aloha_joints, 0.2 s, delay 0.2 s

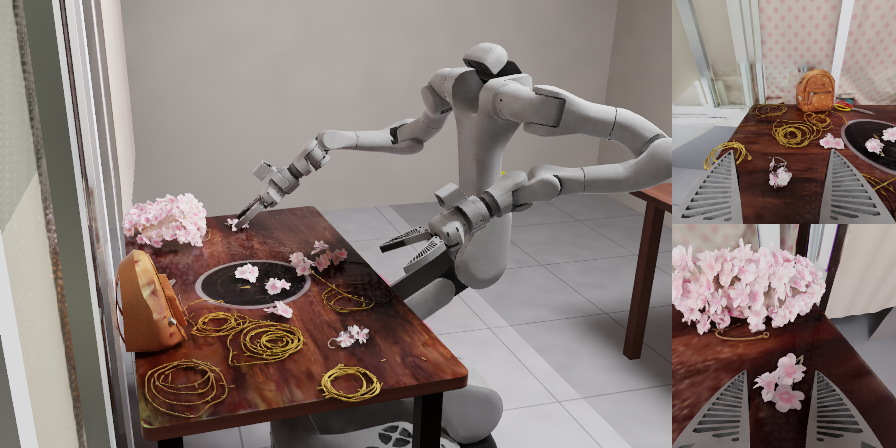R joints -103 -49 20 -104 66 -46 -22, 548 -554 27, 71 -22 -67, -30 -95 0, 83. L joints 163 31 -19 -165 -34 16 26, 358 265 190, 92 1 -39, 1 -100 0, 119. Camera 993 1630 821, -32 -88 -34, -94 34 0
[2.851, 0.543, -0.328, -2.873, -0.591, 0.274, 0.459, 0.99, -1.801, -0.849, 0.352, -1.819, 1.155, -0.797, -0.387, 0.69]

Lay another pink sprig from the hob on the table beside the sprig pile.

[2.851, 0.543, -0.328, -2.873, -0.591, 0.274, 0.459, 0.99, -1.832, -0.872, 0.458, -1.938, 1.252, -0.914, -0.435, 0.70]
